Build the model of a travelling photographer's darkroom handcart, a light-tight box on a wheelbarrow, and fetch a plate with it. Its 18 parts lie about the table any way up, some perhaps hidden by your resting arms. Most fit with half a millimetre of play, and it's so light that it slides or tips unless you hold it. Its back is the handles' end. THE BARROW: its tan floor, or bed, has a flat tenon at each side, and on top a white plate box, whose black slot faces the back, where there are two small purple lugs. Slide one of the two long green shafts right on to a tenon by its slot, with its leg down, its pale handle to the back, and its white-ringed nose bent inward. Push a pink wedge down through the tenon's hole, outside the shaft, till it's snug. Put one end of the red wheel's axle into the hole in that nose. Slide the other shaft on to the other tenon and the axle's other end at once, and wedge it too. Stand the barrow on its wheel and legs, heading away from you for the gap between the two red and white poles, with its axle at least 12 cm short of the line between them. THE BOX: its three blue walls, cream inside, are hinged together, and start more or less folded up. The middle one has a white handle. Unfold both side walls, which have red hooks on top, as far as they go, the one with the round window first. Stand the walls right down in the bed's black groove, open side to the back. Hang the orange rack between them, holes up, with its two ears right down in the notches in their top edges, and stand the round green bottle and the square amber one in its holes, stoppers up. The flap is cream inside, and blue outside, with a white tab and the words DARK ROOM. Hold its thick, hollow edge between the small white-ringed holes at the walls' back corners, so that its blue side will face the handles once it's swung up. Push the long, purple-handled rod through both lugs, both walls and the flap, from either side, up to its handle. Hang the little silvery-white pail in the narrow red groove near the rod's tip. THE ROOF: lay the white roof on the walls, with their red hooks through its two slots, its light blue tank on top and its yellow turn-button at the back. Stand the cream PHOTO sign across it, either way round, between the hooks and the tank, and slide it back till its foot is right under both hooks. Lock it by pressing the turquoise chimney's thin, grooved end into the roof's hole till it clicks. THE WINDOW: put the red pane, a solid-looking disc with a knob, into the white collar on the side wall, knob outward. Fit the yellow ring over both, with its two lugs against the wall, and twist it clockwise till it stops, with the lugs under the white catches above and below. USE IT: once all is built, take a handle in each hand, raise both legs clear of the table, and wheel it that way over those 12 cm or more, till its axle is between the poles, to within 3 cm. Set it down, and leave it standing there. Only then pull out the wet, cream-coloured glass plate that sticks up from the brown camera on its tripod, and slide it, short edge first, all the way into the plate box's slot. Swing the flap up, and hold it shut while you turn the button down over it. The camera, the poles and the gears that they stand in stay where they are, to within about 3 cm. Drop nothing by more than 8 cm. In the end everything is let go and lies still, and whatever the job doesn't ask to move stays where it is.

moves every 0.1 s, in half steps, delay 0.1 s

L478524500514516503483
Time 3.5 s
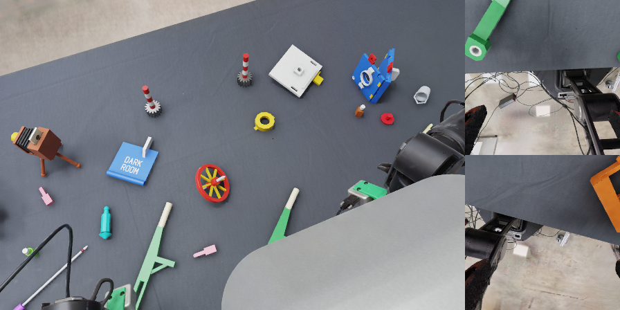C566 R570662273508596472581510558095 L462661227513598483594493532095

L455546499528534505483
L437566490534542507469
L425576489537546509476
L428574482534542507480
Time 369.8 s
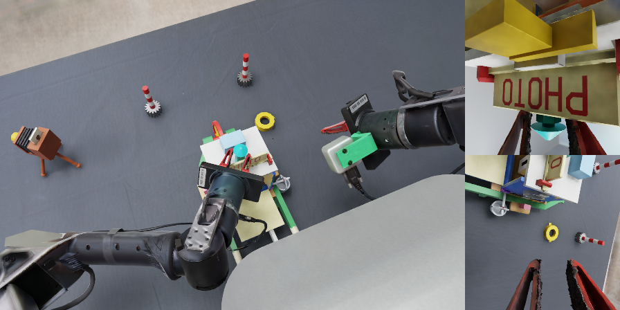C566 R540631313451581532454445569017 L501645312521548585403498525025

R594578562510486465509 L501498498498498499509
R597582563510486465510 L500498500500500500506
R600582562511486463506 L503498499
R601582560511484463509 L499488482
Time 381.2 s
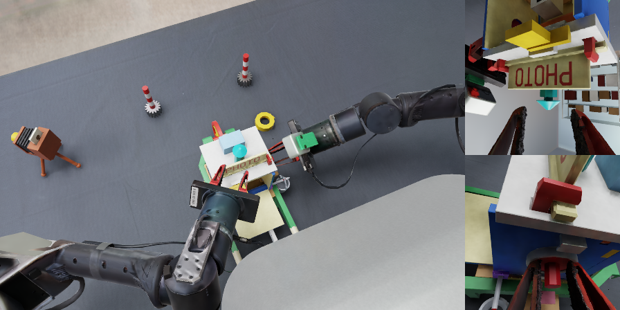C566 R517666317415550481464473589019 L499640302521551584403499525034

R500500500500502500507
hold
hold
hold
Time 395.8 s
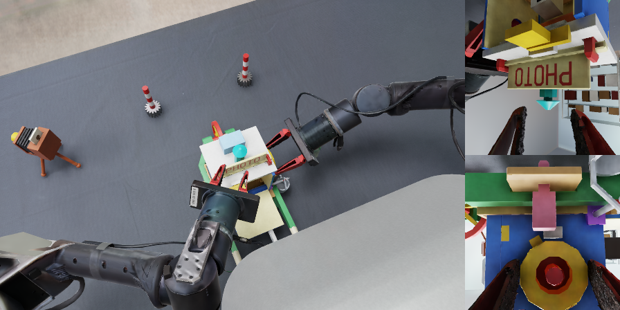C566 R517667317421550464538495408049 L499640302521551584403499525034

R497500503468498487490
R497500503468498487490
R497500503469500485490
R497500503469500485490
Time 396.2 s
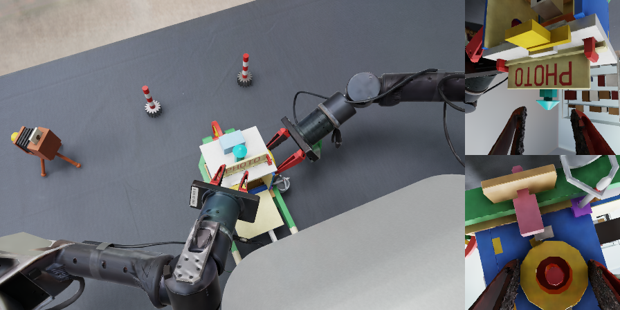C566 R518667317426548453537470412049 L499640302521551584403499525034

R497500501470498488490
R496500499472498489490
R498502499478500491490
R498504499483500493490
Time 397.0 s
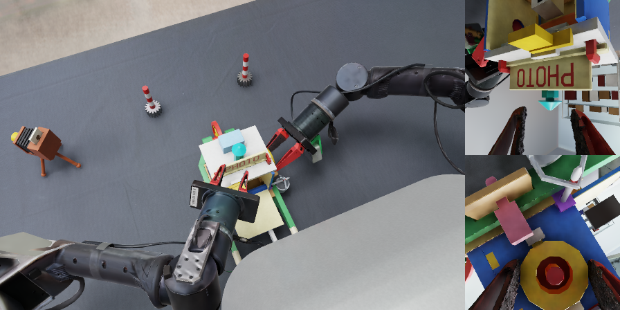C566 R517667317430543442533448421049 L499640302521551584403499525034

R497500501496500499514 L500508472482494486500
R498498499496500499512 L501516444464488471500
R499498497498500499509 L494530418459484464500
R503504503 L488548402456480459500
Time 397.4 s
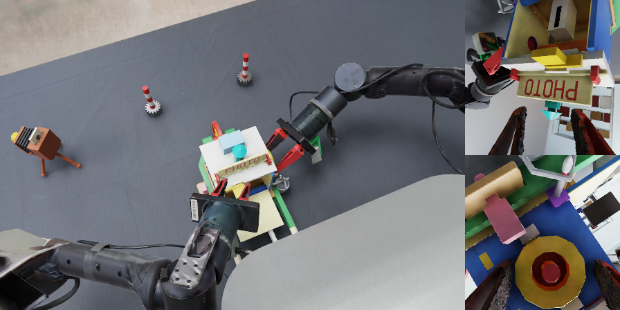C566 R517666316431541441533445423059 L499642295524560576403517517034

R516492519 L489570399460478454500
R530480532 L491584404466476450500
R546486531510496502500 L492600419476472452500
R554490526516492504500 L489608431481470456500
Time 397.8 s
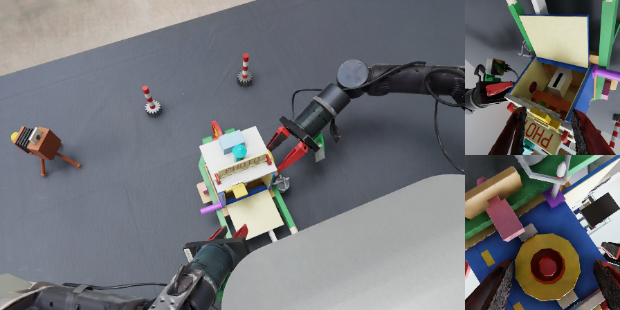C566 R520665317432541439535445424060 L499654277535566566413550496034

R555516488529476508495 L491614438485470464500
R553536454540462512495 L489614448488472471500
R544532434546454519492 L493594458490480481500
R537526431549452522494 L494572467491486490500
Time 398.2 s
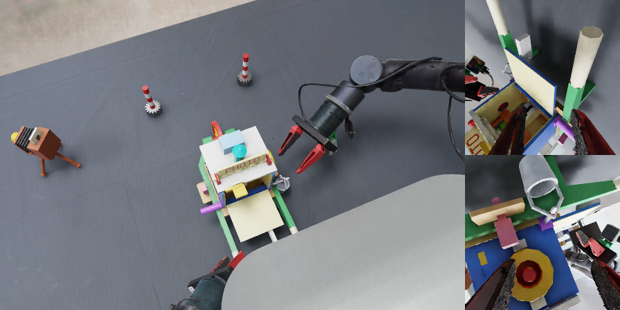C566 R529667314440550438554467422055 L498674267539561569431569478034

R531516433548450526492 L499536482495494496500
R526508435546450529494 L499514491
R518502438545452533492 L499504497
R515502441544452535494
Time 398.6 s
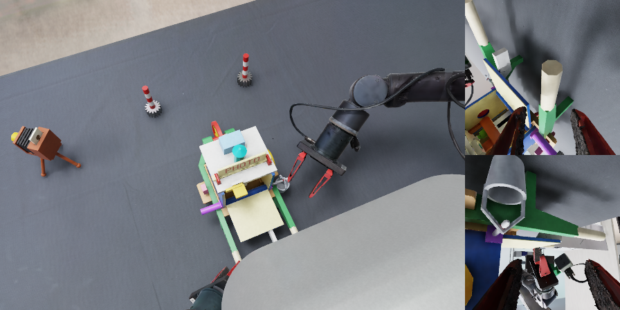C566 R534670301452562437582506443045 L498680265538561569435571473034

R512504444543452537493
R509508445544454539500
R508514449543456543500
R504520452540458544500
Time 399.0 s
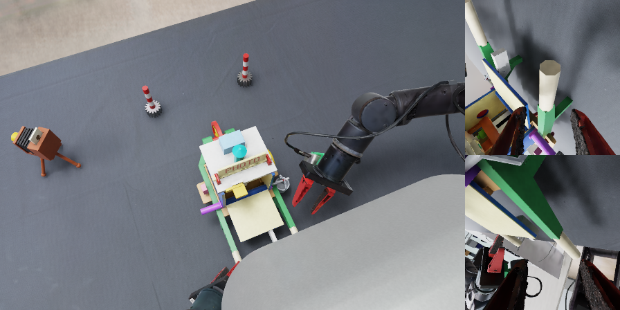C566 R536671290455568443588543482037 L497680265538561569434571473034

R505528457539462542500
R504530458536466540500
R504526469527476530500
R505522478518484520500
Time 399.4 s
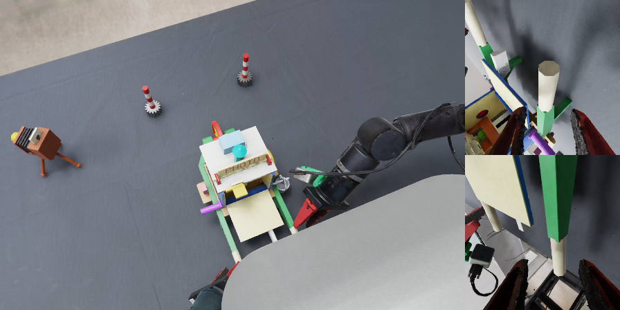C566 R535676283449569448573566517037 L497680265538561569434571473034

R502512490511492511500
R501504496
hold
hold
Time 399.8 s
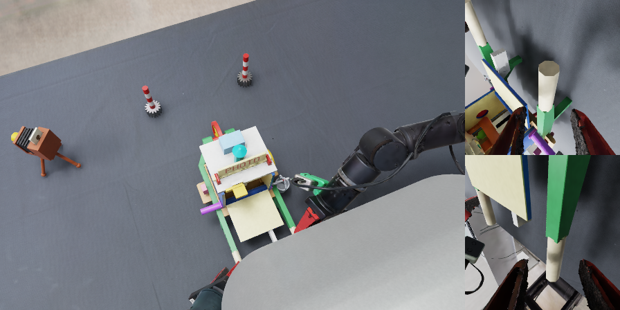C566 R536679280447568450565571527037 L497680265538561569434571473034

hold
hold
hold
hold
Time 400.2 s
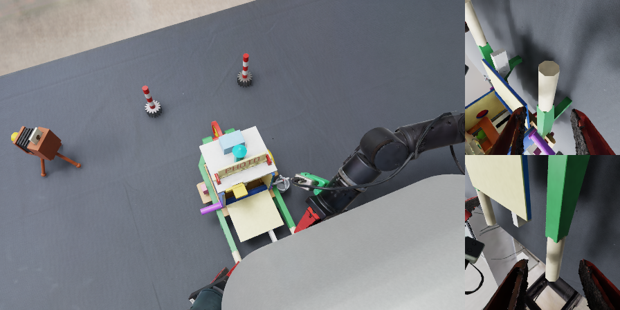C566 R536678280447568450565571527037 L497680265538561569434571473034

R495512485 L510510513
R488526471498502499500 L520520525
R483532463 L528522533
R477530465 L530520534
R482520475 L521514523
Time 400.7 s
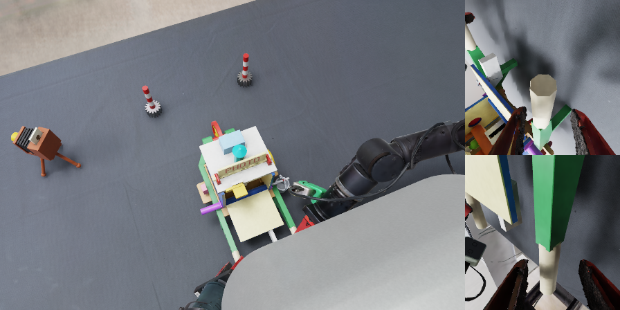C566 R534683276446569451566570526037 L500685268537562569434570473034

R486514486 L513506516
R491506494 L507500509
R494504498 L504498506
R496502500501500498464 L505498504501500498466
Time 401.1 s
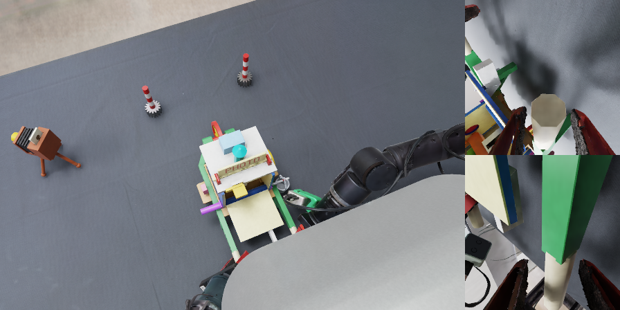C566 R532685273446568450565571527037 L502687271537562569434570473034

R497502501501500498464 L503498503501500498466
R497500501500500500478 L503498503500500500481
R498500499500500500488 L499500502500500500487
R497500501500500500488 L502500501500500500487
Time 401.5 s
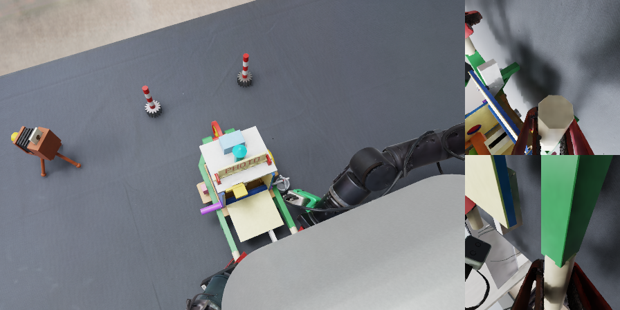C566 R532685273447568450566571527014 L502686271538561569435571474014

R498500499500500500488 L499500502500500500487
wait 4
R499488502496500499490 L500490500496500499490
R499476502493498497490 L500478500491500496490
R500470500489498496490 L499470502491500496490
R499468502489500496490 L499470502491498496490
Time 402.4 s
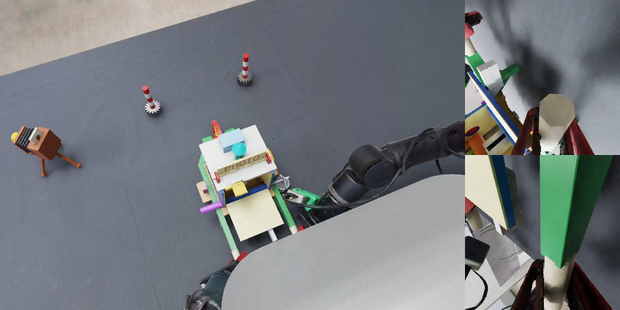C566 R532684273448568448567570525014 L502685271539564566435570471014

R500474500491500496490 L500476500493498497490
R500480500493500497490 L500482500494500498490
R494490515 L491490516
R488494530 L485496531
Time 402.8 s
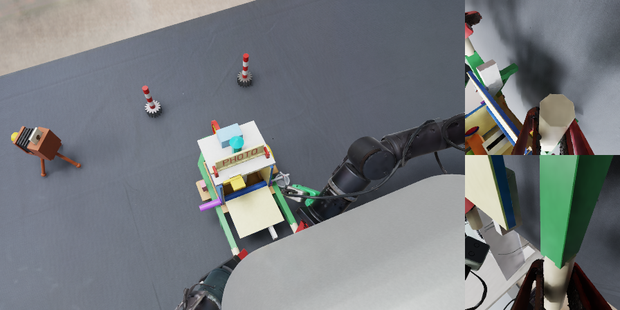C566 R532680274449566445568570521014 L502681272540566563437570467014

R483496543 L479496546
R480496550 L476496553
R477494551 L476496555
R477494551 L476496555
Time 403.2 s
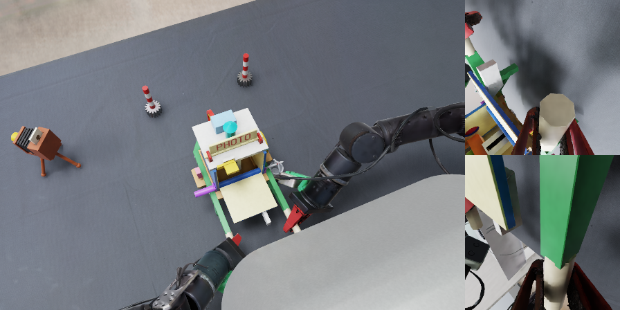C566 R528679283449566444568570521014 L498681281540566563437570467014

R470494548497504501490 L468496554500502500490
R461494544497510501490 L459496553500506500490
R445496536500516500490 L442496552502514501490
R432496529500522500490 L430496551502520501490
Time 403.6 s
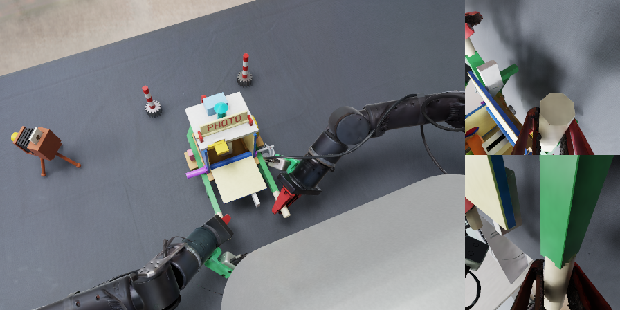C566 R522679292447566446569570519014 L492681291543567561435570469014

R424494528497524501490 L420496554500520500490
R424492528497524501490 L421494557501520498490
R437494533499520502490 L436494558501516498490
R453494537499516502490 L452494556501510498490
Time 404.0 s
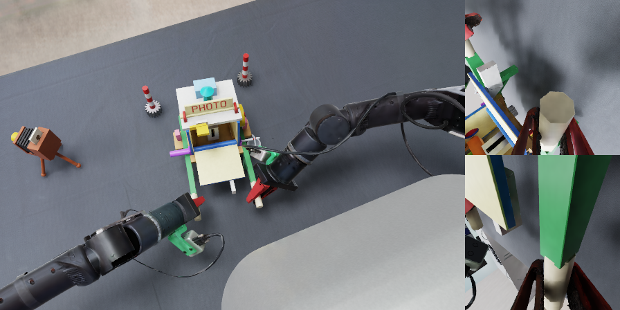C566 R508679298440566455571570507014 L478681301552567553431570480014

R474496533498508499490 L473494545
R488494525 L487496533502500501490
R496498509 L496500516
R497502497499502502490 L499504504
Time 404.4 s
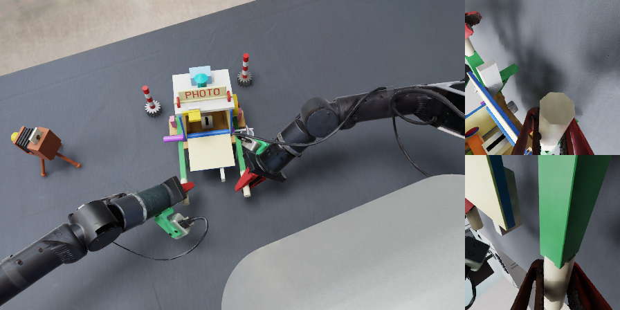C566 R503680304437566459571570504014 L473681309554567551430570483014

R499514493504502501490 L499514497505500498490
R501522496508500501490 L500522496509500499490
R501522496507500503490 L502522494511500500490
R501518496507500503490 L503520493509500499490
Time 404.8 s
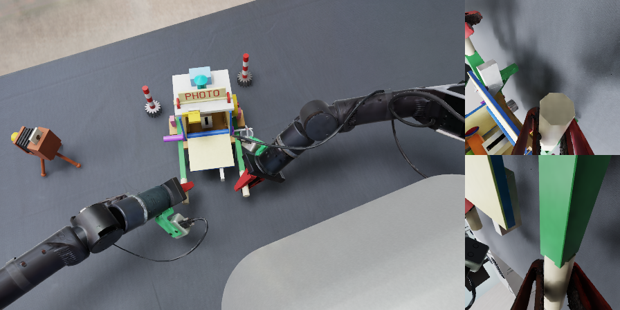C566 R502683304437568462571570507014 L473684309554565554430570486014

R501514496506500502490 L503516493507500499490
R501510496504500501490 L504510495
R501506496 L504506495503500499490
L504504495
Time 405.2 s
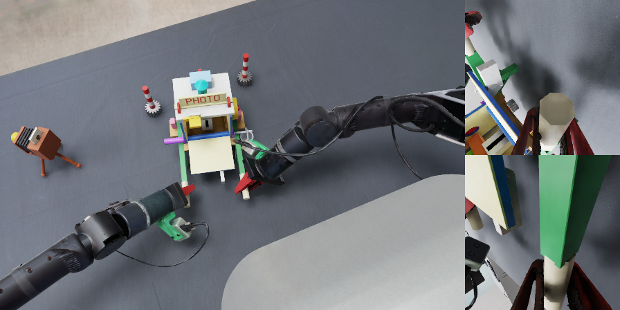C566 R503685304436568464570570509014 L473686309554563557430570489014

L501502496
hold
hold
hold
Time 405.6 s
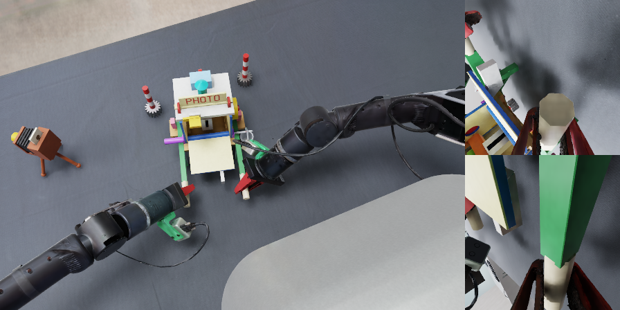C566 R503685304436568464570570509014 L473686309553562557430570489014

hold
R501500498500502500520 L501500498503502499519
R501500498500502500520 L501500498503502499519
R503500499500500500515 L501500498500500500515
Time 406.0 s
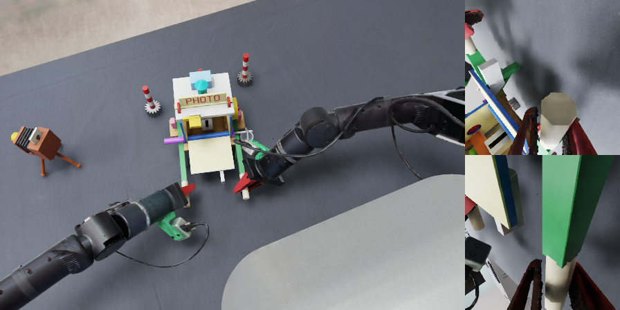C566 R502685304436568465570571509017 L473686309554561558430571490017

R503502503 L499504497
R503502503
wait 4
R512486507 L489486489
R524472516501500498500 L479470477
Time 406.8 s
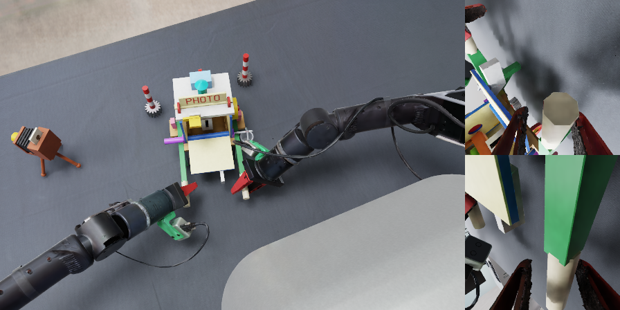C566 R502685303435568465570571509032 L473686309554561558430571490031

R537462530503502499500 L458454476496492494500
R542456545506502500500 L440444482493482486500
R548454567513508501500 L417436503486464475500
R550454585518514503500 L405434518478450463500
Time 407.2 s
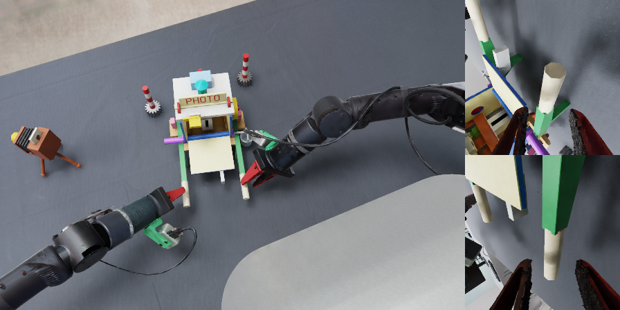C566 R508680307435568465570571510032 L467680304554561558434573484031

R549454591520516504500 L401432527478446459500
R548458590518516503500 L401434527478446459500
R538468571514512502500 L399440526476444458500
R528476554511510500500 L398442528476444458500
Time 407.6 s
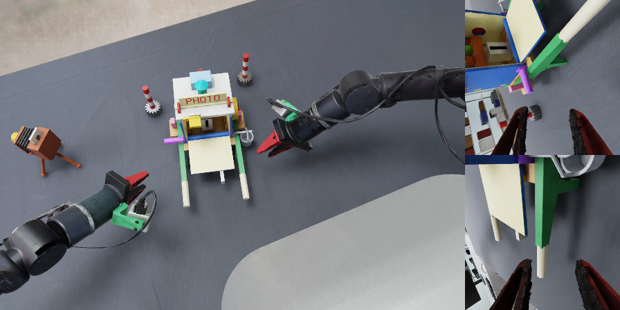C566 R517671324432571480570571511032 L448668308547557567476581447031

R514488529506506500500 L401448527475444460500
R506494513 L403452528475444460500
R503498503 L403456526475444460500
L403458526476444458500
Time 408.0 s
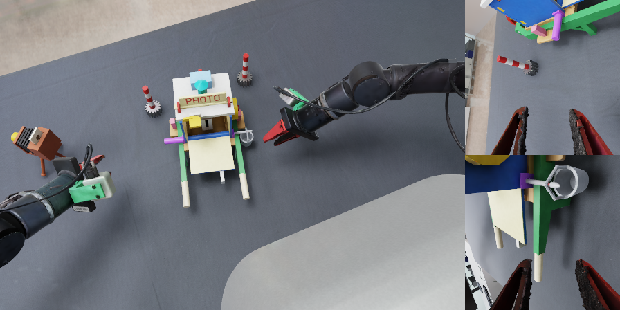C566 R520669329431571485570570512032 L430659313537558573527568432031

R500498504 L405462526476444458500
L406466529476444458500
L409470528476446458500
L411472529476446458500
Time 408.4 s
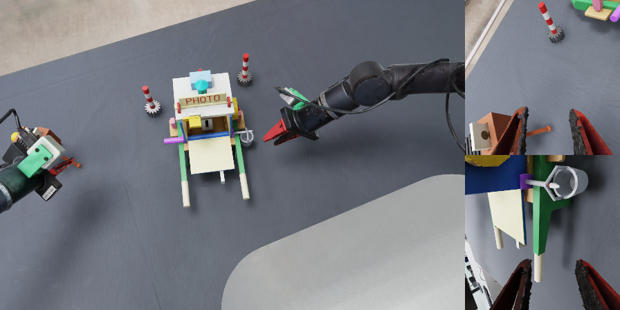C566 R520669329431571485570570512032 L410654316525563574571539442031

L419478530477450461500
L423482529478452463500
L445486523483464472500
L464488520490476481500
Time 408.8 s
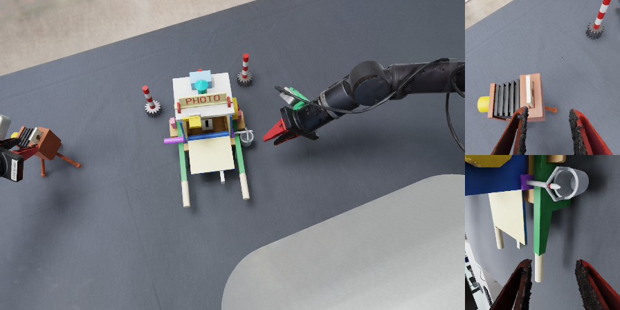C566 R520669329431571485570570512032 L395652320518569570594510466031

L486492514496488490500
L498492510
L504492506
L502492505
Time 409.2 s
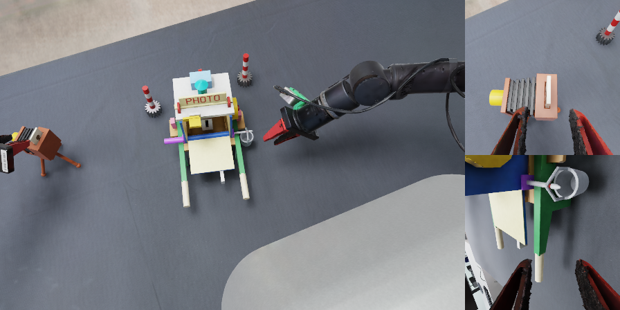C566 R520669329431571485570570512032 L390652322517571569597501476031

L500492504
L500494504
hold
hold
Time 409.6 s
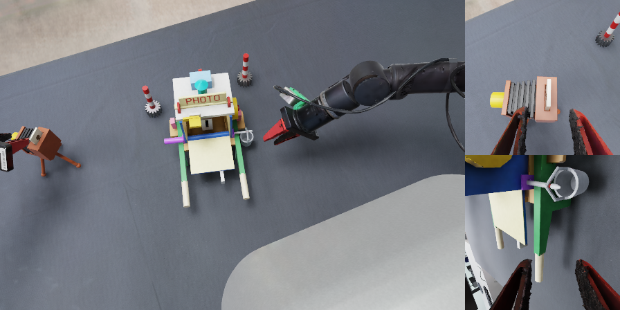C566 R520669329431571485570570512032 L390651322517571569597500476031

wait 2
L503510508500502500494
L507520514500502500494
L511524522500500500491
L513526522500500500494
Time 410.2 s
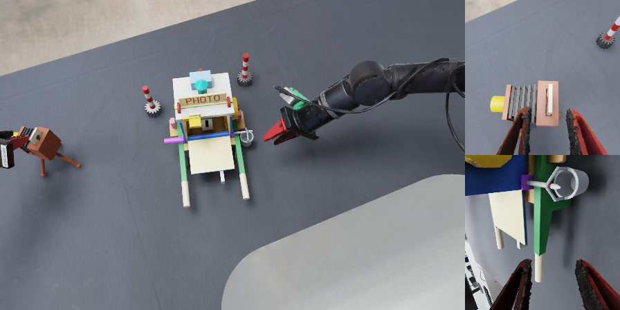C566 R520669329431571485570570512032 L390651324517570569597500476025

L510524519
L506520513
L502512505
L502508501
